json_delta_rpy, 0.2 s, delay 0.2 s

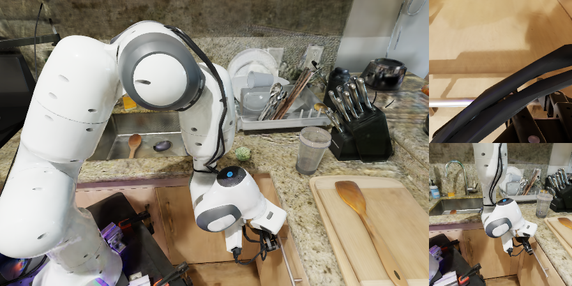R 469 -246 64, 37 -26 -89, 59 81 1, 29. Camera 53 -447 779, 51 61 -61, 77 -64 0

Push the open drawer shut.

{"arm": {"position": {"x": 1.9, "y": -1.3, "z": -0.1}, "rotation": {"roll": -0.3, "pitch": -0.4, "yaw": 0.3}}}
